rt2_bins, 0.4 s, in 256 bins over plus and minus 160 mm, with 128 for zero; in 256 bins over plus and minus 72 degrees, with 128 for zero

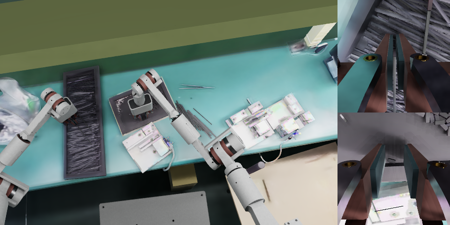R 542 -11 21, 0 0 -100, 24 -97 0, 19. L 550 281 23, -1 0 -100, 54 -84 -1, 3. Camera 136 -65 1342, 30 -4 -95, -11 -99 1

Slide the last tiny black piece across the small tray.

0 126 129 125 128 128 128 193 128 128 128 128 128 128 250
